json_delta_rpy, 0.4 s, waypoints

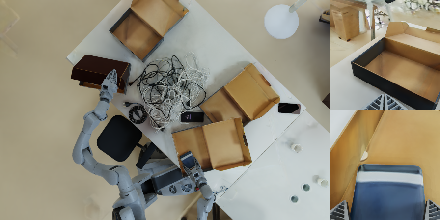R 144 84 29, -16 58 -80, 97 25 -1, 94. L -150 859 278, 38 75 -54, 90 -45 0, 0. Base. Camera 113 486 2033, -1 1 -100, 95 -30 -2

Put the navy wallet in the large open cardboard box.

{"right": {"position": {"x": -0.4, "y": -0.3, "z": 3.4}, "rotation": {"roll": 0.1, "pitch": 0.2, "yaw": -0.1}, "grip": 0.92}, "left": {"position": {"x": -17.9, "y": -27.4, "z": -42.5}, "rotation": {"roll": 0.0, "pitch": 0.4, "yaw": 0.3}}, "base": {"forward": 0.0, "left": 0.0, "turn_left": -0.1}}
